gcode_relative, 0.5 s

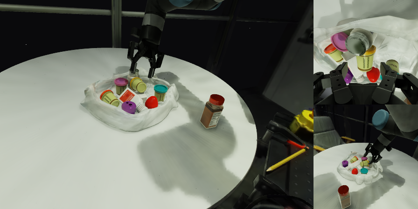R 671 -26 96, -19 47 -86, -49 -80 -34, 62. Camera 299 457 383, 42 -70 -57, -80 -58 12

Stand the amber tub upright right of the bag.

G91 G1 X-0.4 Y12.2 Z-28.2 A-0.3 B-0.3 C0.0 S60.7
